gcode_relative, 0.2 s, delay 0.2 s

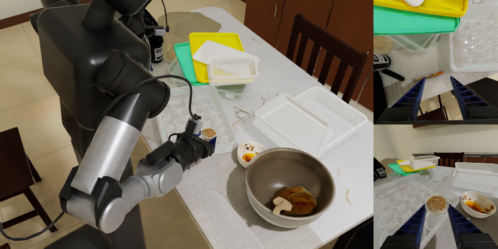R 268 -159 100, 90 36 -24, 37 -93 0, 51. L 301 256 142, 28 -22 -94, -41 -91 9, 66. Camera -289 -807 978, 42 58 -70, 81 -59 -1

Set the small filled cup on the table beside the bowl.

T1 G91 G1 X-1.4 Y-17.9 Z-1.5 A-0.3 B0.3 C-2.5 S48.0
T2 G91 G1 X0.0 Y0.0 Z0.0 A0.0 B0.0 C0.0 S66.5
